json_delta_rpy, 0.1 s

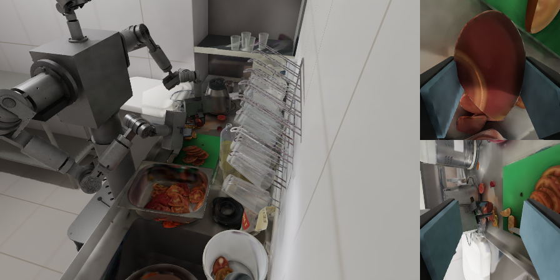R 390 50 225, 24 83 -51, 0 -52 -85, 46. L 346 335 68, 1 1 -100, -83 -55 -1, 44. Camera 726 -793 888, -21 75 -63, 96 27 0

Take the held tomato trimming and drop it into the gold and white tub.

{"left": {"position": {"x": 10.2, "y": -25.1, "z": 9.8}, "rotation": {"roll": -2.9, "pitch": -1.2, "yaw": -4.2}, "grip": 0.42}}
